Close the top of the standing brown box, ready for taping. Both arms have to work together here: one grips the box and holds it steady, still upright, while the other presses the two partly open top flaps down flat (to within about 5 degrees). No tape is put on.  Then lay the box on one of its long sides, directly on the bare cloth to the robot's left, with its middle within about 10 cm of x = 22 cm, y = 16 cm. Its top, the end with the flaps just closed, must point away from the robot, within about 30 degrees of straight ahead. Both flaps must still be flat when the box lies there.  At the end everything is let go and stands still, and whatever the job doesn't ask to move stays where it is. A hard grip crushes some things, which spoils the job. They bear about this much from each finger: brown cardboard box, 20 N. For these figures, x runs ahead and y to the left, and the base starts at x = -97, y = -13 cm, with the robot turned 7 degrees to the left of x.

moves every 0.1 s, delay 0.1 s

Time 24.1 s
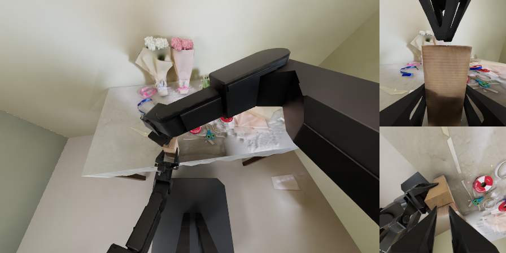C560 R479603298498600502553499585023e548531315 L480626298515486598599500485057e444598187

R519470500500494504500
R529477506501494504500 L500496500
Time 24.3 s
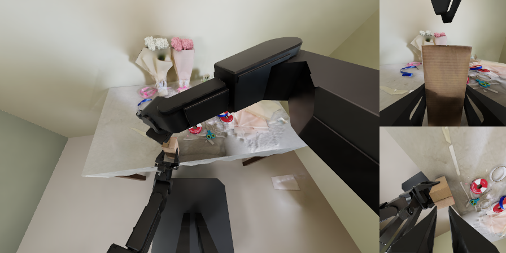C560 R481597298495600503549500587023e552527316 L480626298515486598599500485057e444598187

R533480505502492506500e546479502 L500492500
R535482506502492507500 L500488500
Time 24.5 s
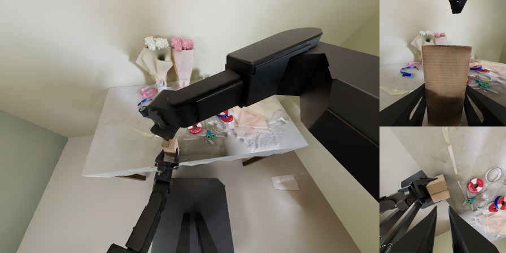C560 R486593300491599504544500590023e560523317 L480624298515485598599500485057e444598187

R536482505502492506500 L500486498
R536483505502492506500 L500483497
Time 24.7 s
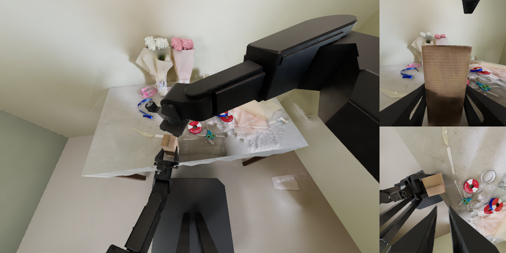C560 R492590301487599505538501592023e569519316 L479622298515486598599500485057e444598186

R534482505502492506500 L500480498
R532482507502493506500 L501483499
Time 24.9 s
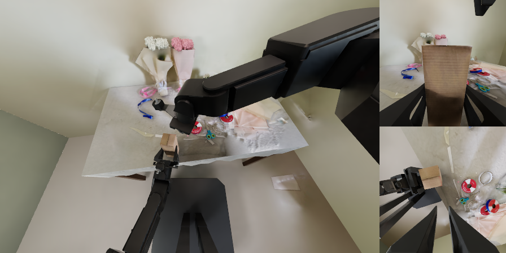C560 R499587302482598505532501595023e579517315 L479618298514486598599499485057e444597185

R527484505502494506500 L501487498
R524486505502496505500 L500491498
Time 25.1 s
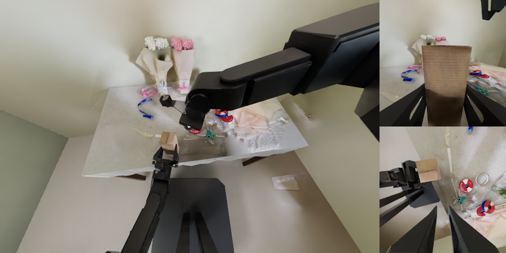C560 R504584303478597505527501596023e587514312 L480615298514485598599499485057e444597184

R520488504502496504500 L500494497
R517490503502497504500 L500495498
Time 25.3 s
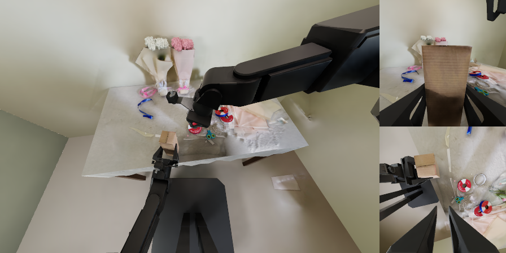C560 R507582304475597505523501597023e592513310 L480614298514485598599499485057e444596184

R515493502501498503500e524501490 L500498498
R512494501501498502500 L500500497
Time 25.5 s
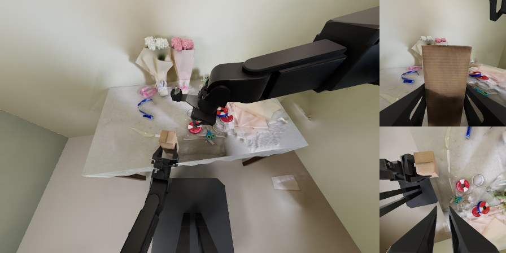C560 R509580305473596506521500598023e596512309 L480613298514485598599499485057e444596184

R510495500500499502500 L500502497
R510496499500498502500 L500502497
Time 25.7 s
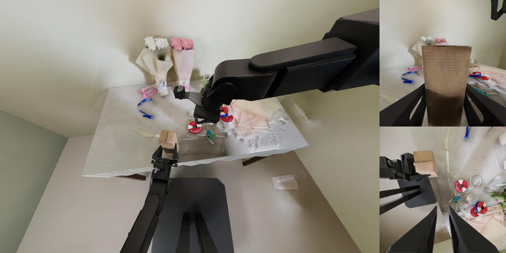C560 R510579306472596506520500598023e599512307 L480613298514485598599499485057e444596183

R511496499 L500502498
R511496500501499502500 L500502498
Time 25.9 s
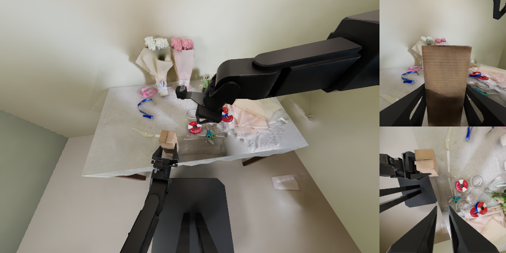C560 R512579306472596505519500598023e601512306 L480613298515485598599499485057e444596183

R509495500 L500502498
R507497500
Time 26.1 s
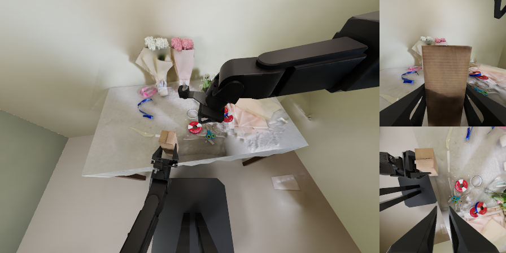C560 R513578306471595505518500598023e602511306 L480613298515485598599500485057e443596183

R504498499
R503498498
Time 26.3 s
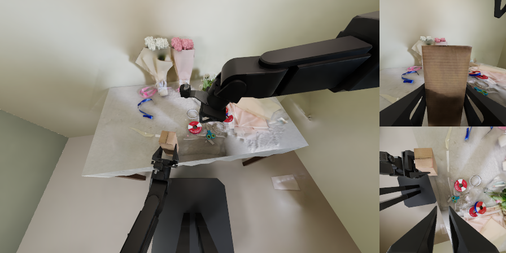C560 R513578306470595506518500598023e603511305 L480613298515485598599500485057e443596183

R503498498
R503498498
R503499499
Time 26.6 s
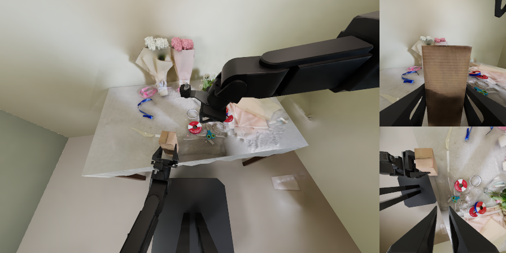C560 R514578306470595505518500598023e603511305 L480613298515485598599500485057e443596183

hold
hold
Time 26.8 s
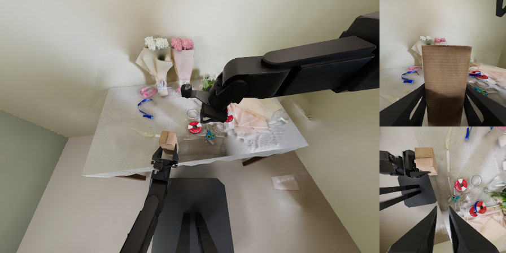C560 R514578306470595506518500598023e604511305 L480613298515485598599500485057e443596183

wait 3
L499500503496500500500
L499499506492500501500
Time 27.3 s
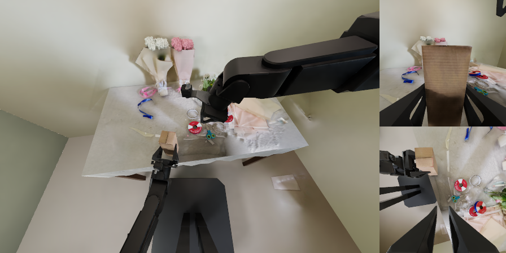C560 R514578306470595506518500598023e604511305 L480615298515489598599500485057e443596183

L496492514488499501500
L493490522485499501500
